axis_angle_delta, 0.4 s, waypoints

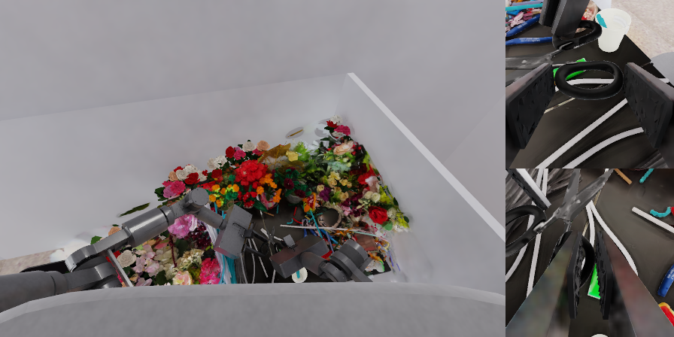R 416 -91 109, 56 31 -77, 47 -88 -1, 9. L 411 -21 103, -22 -77 -60, -96 28 0, 50. Base. Camera 63 3 970, 64 1 -77, -1 -100 -2

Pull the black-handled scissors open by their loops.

right position: 0.0 0.0 0.0; rotation: -0.53 -0.36 0.77 0.1; gripper: 0.1
left position: 0.0 -0.2 0.3; rotation: -0.48 -0.16 -0.86 0.6; gripper: 7.5
base: 0.0 0.0 0.0
